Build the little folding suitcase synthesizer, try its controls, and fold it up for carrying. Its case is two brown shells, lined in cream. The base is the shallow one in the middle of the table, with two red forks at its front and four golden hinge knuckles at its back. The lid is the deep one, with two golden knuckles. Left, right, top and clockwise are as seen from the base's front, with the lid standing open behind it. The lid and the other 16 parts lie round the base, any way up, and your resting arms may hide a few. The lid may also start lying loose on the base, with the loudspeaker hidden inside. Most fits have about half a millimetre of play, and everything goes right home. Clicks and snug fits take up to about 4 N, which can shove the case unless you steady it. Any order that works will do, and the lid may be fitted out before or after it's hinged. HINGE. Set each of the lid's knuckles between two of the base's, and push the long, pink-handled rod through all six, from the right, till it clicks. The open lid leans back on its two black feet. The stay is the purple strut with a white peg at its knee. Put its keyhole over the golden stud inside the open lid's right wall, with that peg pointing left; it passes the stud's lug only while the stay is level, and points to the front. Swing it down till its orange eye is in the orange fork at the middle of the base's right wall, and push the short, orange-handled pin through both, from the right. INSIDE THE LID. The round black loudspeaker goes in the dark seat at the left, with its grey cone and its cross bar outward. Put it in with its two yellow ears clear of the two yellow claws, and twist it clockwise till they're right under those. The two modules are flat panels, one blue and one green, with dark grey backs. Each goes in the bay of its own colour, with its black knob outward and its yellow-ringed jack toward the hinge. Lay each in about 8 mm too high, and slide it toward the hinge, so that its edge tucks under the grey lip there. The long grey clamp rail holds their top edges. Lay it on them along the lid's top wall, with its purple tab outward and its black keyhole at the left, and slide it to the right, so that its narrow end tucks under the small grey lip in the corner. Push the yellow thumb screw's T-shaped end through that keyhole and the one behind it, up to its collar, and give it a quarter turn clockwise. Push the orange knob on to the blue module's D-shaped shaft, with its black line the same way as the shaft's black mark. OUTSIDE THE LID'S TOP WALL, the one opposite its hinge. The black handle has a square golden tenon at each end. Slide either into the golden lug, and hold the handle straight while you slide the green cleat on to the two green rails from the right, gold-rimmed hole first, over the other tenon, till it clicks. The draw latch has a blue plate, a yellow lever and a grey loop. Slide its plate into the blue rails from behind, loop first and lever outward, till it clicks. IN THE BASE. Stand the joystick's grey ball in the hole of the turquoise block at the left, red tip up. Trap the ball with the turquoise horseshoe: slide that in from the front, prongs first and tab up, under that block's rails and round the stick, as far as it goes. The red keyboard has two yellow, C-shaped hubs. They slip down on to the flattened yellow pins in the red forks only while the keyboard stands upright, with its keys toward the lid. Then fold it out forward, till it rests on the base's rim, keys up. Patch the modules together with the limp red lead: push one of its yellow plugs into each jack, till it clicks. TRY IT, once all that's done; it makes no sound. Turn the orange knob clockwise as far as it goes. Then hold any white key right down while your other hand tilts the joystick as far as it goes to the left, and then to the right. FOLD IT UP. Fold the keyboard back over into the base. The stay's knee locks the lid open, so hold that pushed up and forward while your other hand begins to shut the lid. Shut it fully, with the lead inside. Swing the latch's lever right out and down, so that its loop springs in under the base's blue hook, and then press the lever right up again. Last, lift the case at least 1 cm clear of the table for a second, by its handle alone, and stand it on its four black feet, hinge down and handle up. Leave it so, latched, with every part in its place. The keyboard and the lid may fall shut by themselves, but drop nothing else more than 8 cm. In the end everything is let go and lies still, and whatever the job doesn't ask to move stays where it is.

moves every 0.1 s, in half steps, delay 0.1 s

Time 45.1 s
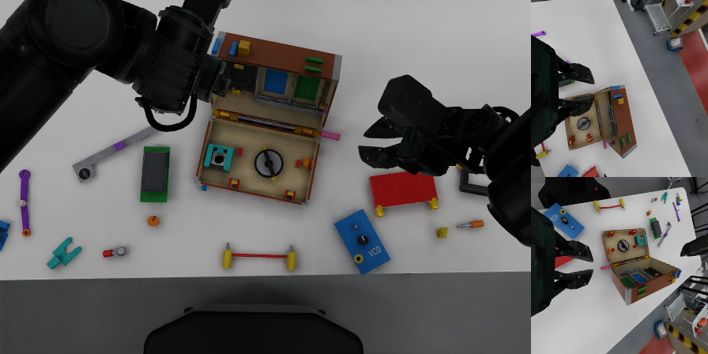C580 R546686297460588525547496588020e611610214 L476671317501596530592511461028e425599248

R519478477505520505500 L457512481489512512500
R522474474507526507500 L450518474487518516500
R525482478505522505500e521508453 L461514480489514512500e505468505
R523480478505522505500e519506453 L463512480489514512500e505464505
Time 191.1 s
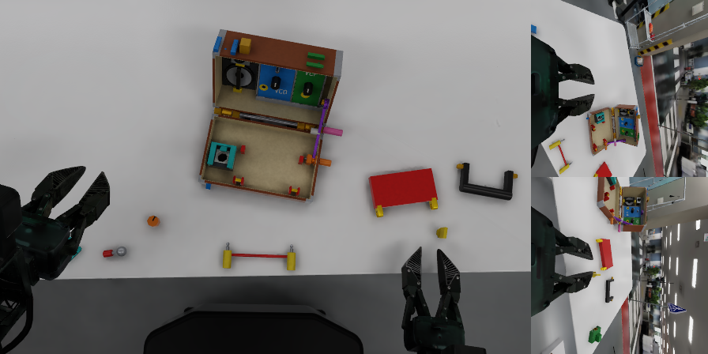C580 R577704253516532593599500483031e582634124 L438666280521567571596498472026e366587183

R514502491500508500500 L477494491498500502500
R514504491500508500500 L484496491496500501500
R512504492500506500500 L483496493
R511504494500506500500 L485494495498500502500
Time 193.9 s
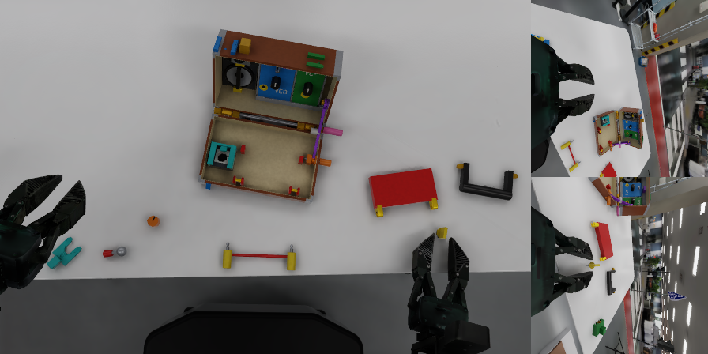C580 R584708260525532592596500474031e580640130 L432665277521571568596499472026e366580178

R500502502500500500470
R498502500500500500470e507498504
R498500500500500500479e509498504
R498500500500498500485
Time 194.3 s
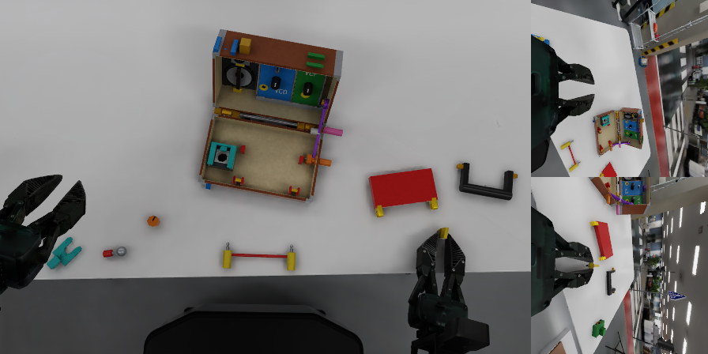C580 R584708260525531592596500473017e581640131 L432665277521571568596499472026e366580178

R498500500500498502485
R500500500500500500485
hold
hold
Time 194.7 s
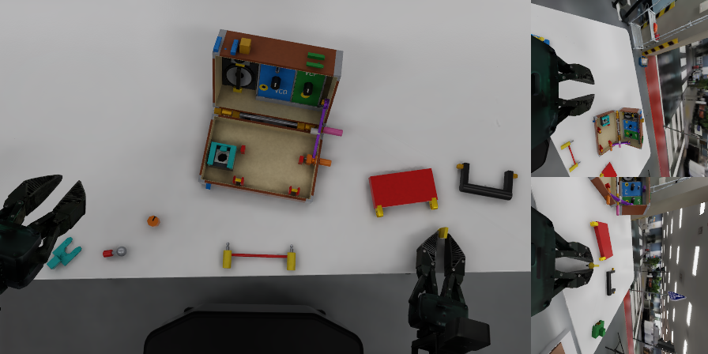C580 R584708261525531592596501474017e582640131 L432665277521571568596499472026e366580178

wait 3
R500470500 L524502503509510508500
R500440500 L547504507518518514500
R500446502 L545508499511514508500
R488450510504492493490 L544510496513514509500
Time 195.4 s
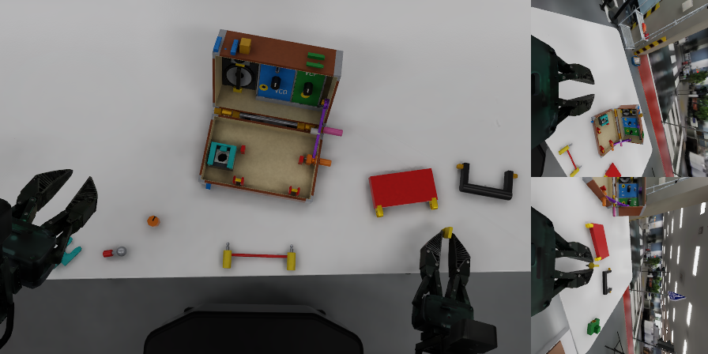C580 R584701261525531592597500474017e585637129 L438664278522566572593507465026e366584181

R476442518505486483490 L550508504519520516500
R483452515506490489490 L544510496509514508500
R477476516507486487490 L543508500511514508500
R465486522509480477490 L552506506519520516500
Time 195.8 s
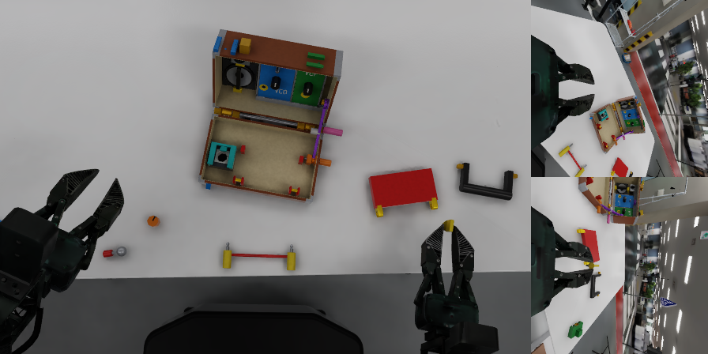C580 R579693263519526595598491483017e588635130 L445664280524559577588521456026e367591186

R460486529509476473490 L567512501521522516500
R459486531509476473490 L567510503521522516500
R461484531509476473490 L567512501519522516500
R460484529509476473490 L565510503521522516500
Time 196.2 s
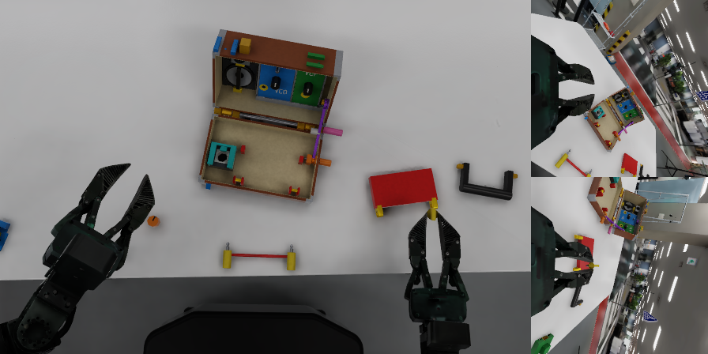C580 R571690269506517598596472498017e592636135 L459665281530549582576540448026e370602192

R460484529509476473490 L565510503521522516500
R459484531509476473490 L563514502519522518500
R459484531509478473490 L562512504519522518500
R460484529509478473490 L562510506521522516500
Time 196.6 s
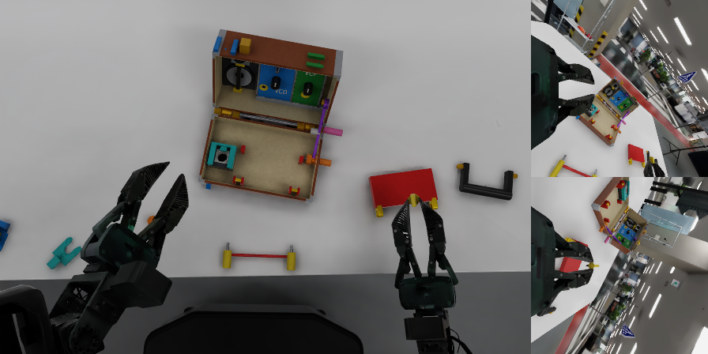C580 R564687274494511599589455510017e596637140 L470666282537541583562555445026e374611196

R460484529509476473490 L562510506521524516500e527548518
R462486529509476473490 L562512506521522518500e529544518
R461486531509476473490 L560512506521520518496
R459484531509476473490 L562512504521522518500
